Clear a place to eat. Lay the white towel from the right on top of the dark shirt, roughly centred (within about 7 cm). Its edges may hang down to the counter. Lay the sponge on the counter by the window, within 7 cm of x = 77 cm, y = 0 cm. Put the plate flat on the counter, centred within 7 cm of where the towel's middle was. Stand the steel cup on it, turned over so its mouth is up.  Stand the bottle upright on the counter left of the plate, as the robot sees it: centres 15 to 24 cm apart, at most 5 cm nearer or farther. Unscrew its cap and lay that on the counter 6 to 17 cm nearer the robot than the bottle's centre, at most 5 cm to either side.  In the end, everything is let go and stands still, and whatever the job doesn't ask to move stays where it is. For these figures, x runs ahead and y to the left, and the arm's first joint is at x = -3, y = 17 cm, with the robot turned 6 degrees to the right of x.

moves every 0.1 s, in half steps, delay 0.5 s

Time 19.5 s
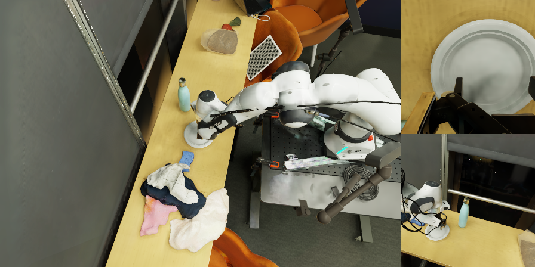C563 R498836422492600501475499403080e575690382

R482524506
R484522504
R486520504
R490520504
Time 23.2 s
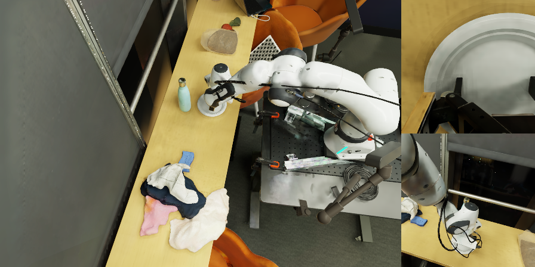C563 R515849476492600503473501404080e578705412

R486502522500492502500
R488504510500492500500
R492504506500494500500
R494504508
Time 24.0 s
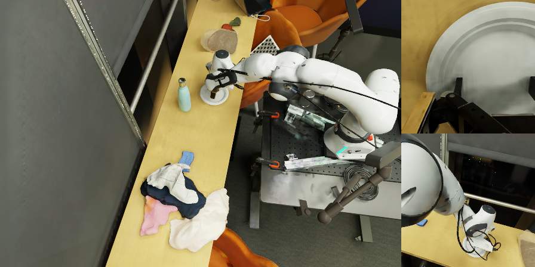C563 R517848494491600503474500404080e583712422

R500500502
hold
R498500496
R498500494
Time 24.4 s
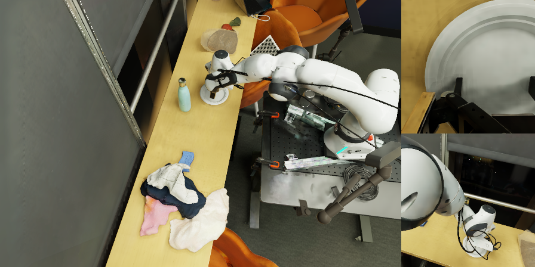C563 R516849495492600503475501403080e583713422

R498500494
R498500496
hold
hold
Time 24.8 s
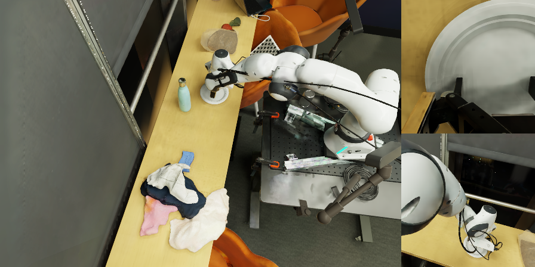C563 R517849496492600503475501403080e584714423

hold
R500486498
R500472500
R510434496500500496500
R518398494498502494500
R560374479498506476500
R601362462495510460500
R639366448493516446500
R659376435493522440500
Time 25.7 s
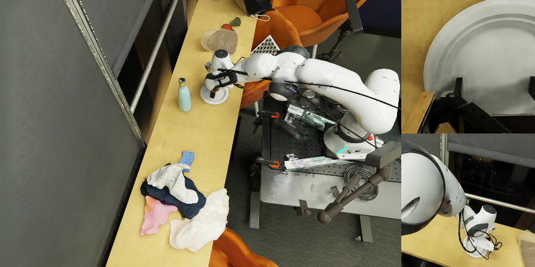C563 R516848496491600503476500403080e584712423

R671384433493524438500
R673390433491524440500
R673394435489524442508
R669396437487524444508
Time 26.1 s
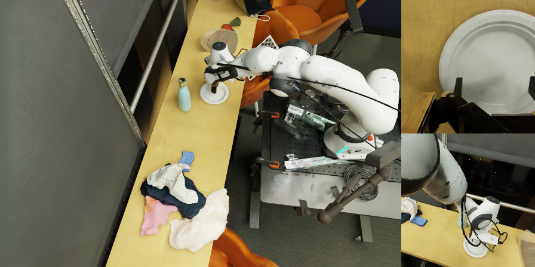C563 R521835495501600501476501403080e582702420

R667396439485524448507
R663398439483524450500
R661400437481524452500
R657402435481526454500
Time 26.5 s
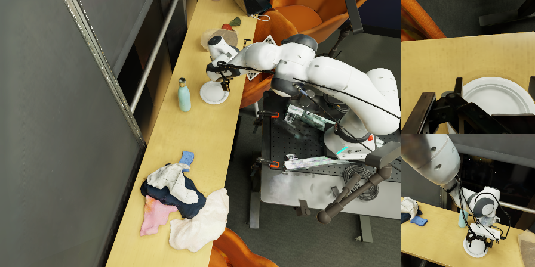C563 R543820487532595494471504404080e580689412

R657404433479526456500
R655406433479528458500
R655406431477528460500
R653408431475528460500
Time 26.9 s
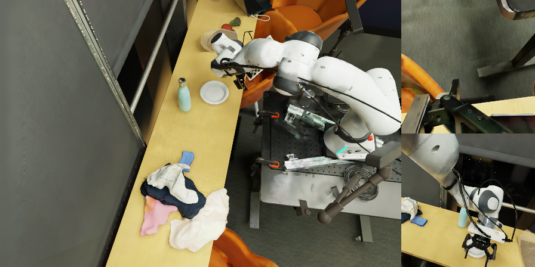C563 R567808480556581482464504407088e581683409

R641416437475526466500
R627422444477524470500
R595438456484520480500
R567450465490514486500
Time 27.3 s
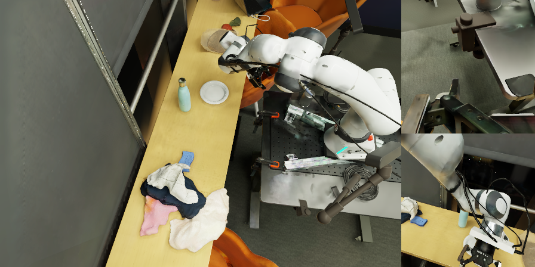C563 R591796472571561466455502411088e582680410

R536466475496510494500
R514474482498506498500
R502478486
R500480490
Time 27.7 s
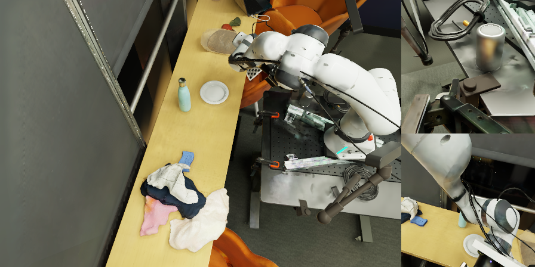C563 R612786464577541451446501416088e583679412

R500480492
R500480492
R500482492
R500486492
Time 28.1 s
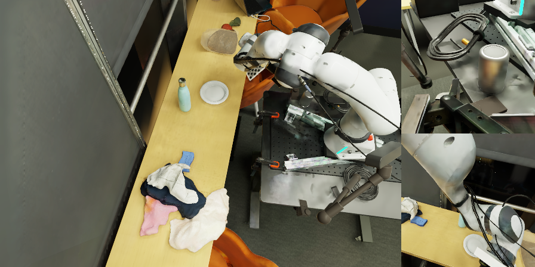C563 R619783462577535446442500418088e583679413

R500492494
R500498496
hold
R500506500
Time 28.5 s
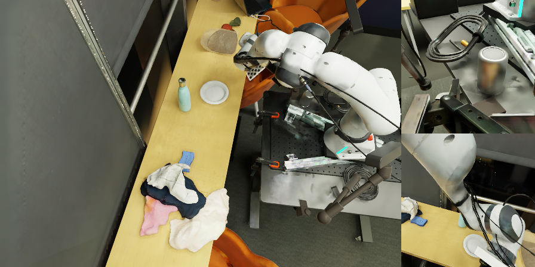C563 R619782461576535445442499419088e584678413

R500506502
R500506504
R500506506
R502506506
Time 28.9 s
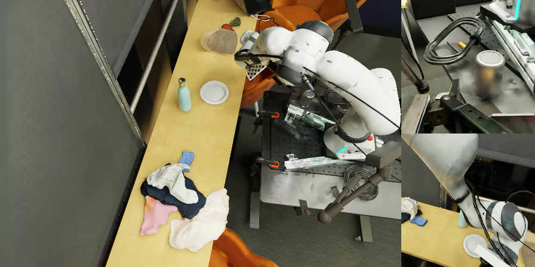C563 R619780460575536444441498419088e584676413

R502506506
R502506506
R508514500502500500500
R516522492502502500500
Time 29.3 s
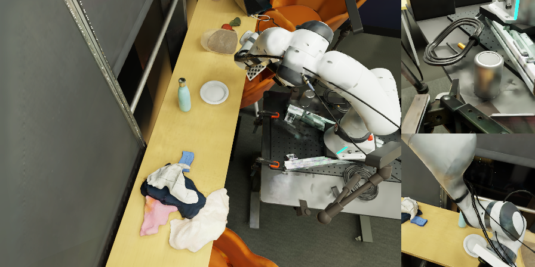C563 R618780460575536445441500419088e584676412

R539540469500508500500
R559558447500512500500
R573568431500512502500
R577570421500512502500
R565556427500508504500
R549542437500506504500
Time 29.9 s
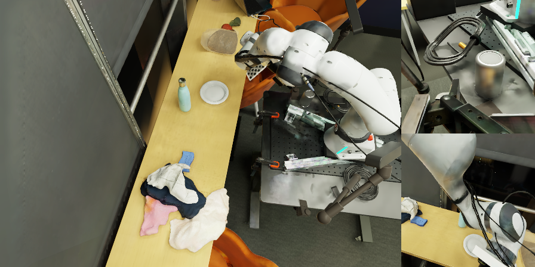C563 R620781460575536445441500419088e584676412

R529530451500504506500
R515522464500504506500
R504516474500504506500
R498512482500504508500
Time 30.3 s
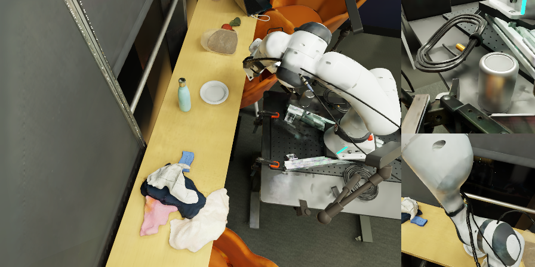C563 R631789452574535442438501422088e584677412

R492510486500504508500
R490510488500504508500
R490508488500504508500
R490508488500504508500
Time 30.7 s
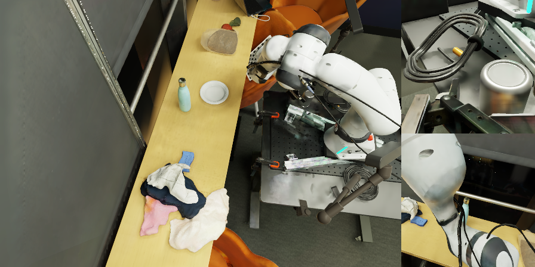C563 R638793447574534441437502422088e583677410

R492506490498504506500
R494502492
R494500494
R496498496
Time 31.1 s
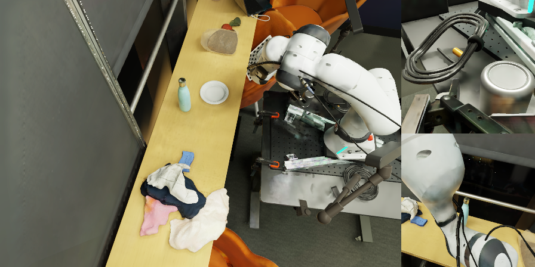C563 R638793446574534441437502422088e583677410

hold
hold
hold
hold
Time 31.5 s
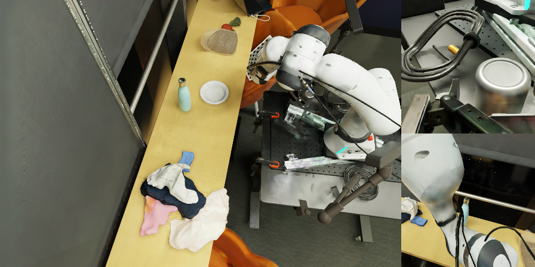C563 R637794445572536440436501423088e583677410

hold
hold
R502500502500500500460
R502500502500500500460
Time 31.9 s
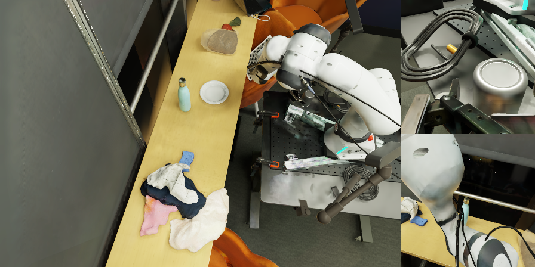C563 R637794445571536440436500423088e583677410

R502500502500500500460
R502500502500500500460
R500500502500500500460
R500500502500498500460
R500500502500498500460
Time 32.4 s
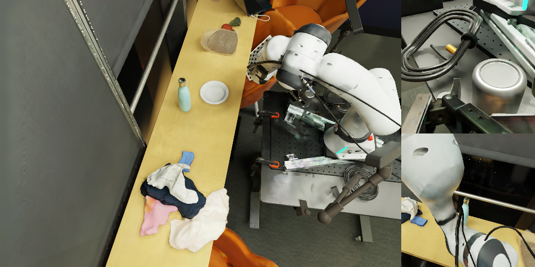C563 R637794444571536440436500423080e583676410

R500500502500498500460
hold
hold
hold
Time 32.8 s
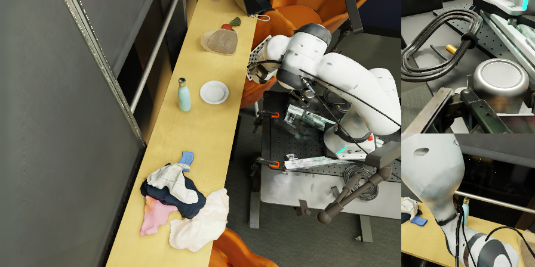C563 R637794444571536440435500424055e583676410

hold
R500486502
R500472502
R488440504506500504490
R478410504510500506490
R438412509524502518490
R400426508534504527490
R366454504547508535490
R346478501557512541490
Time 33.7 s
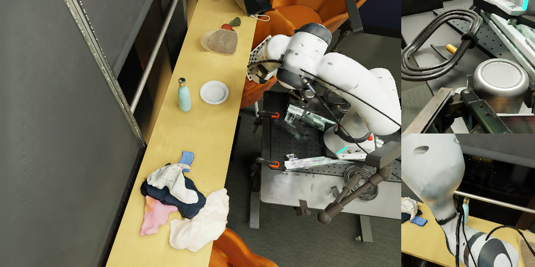C563 R636793445571537440436499423055e584675409

R338498493561518543490
R336510491563524543490
R338522485561528541490
R342530483561532539490
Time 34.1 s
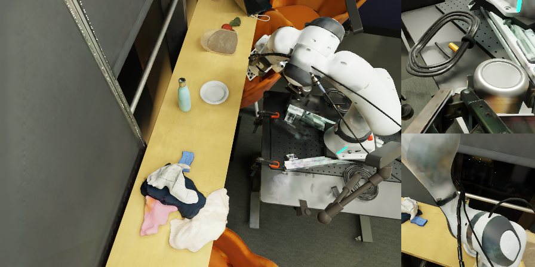C563 R628784449568549446437502422055e588664403

R346542479559534537490
R348552477559536537490
R351564473557538535490
R355574471555538533490
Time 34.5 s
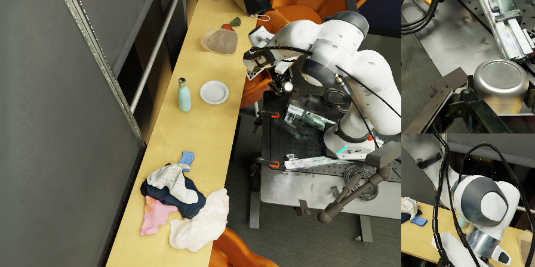C563 R602784451551577463432510427055e595651393

R361586468553538531490
R367598472553538529490
R374612474550536527490
R376624474550536525490
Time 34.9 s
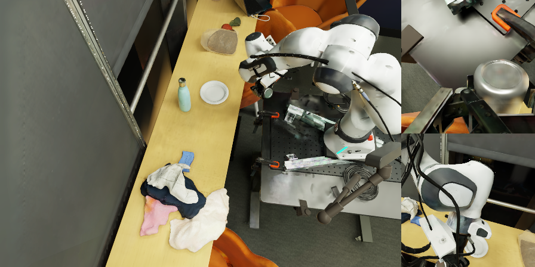C563 R577791449528594483419514442055e598647383

R380640478548532521490
R384656480546530521490
R406666492540524515490
R428674501532518511490
